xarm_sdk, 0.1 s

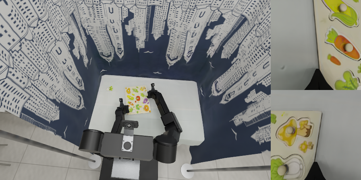R 574 -126 13, 56 43 -71, 36 -90 -26, 0. L 395 77 13, 59 -17 -79, 11 -95 29, 0. Camera -126 -38 1294, 49 3 -87, 8 -100 1
right.set_servo_cartesian([574.0, -126.4, 13.1, -160.1, -41.0, 8.5])
right.set_gripper_position(0)
left.set_servo_cartesian([395.0, 77.3, 13.2, 159.7, -32.7, 17.9])
left.set_gripper_position(0)

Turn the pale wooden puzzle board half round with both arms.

right.set_servo_cartesian([583.1, -122.1, 9.2, -160.8, -40.5, 12.4])
left.set_servo_cartesian([383.7, 58.1, 13.2, 159.8, -32.7, 19.0])
